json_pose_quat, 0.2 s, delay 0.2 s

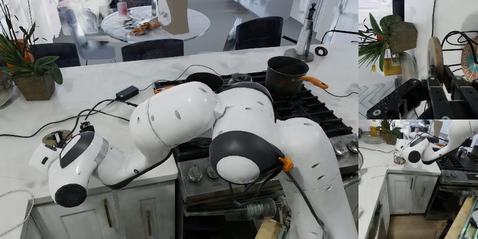R 786 139 136, 84 -46 -30, -26 15 -96, 10. Camera 75 481 767, 44 -65 -62, -82 -57 1
{"arm": {"position": [0.786, 0.139, 0.136], "rotation": [0.304, -0.409, 0.693, -0.509], "gripper": 0.010}}

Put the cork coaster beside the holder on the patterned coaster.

{"arm": {"position": [0.793, 0.144, 0.126], "rotation": [0.297, -0.408, 0.700, -0.505], "gripper": 0.000}}
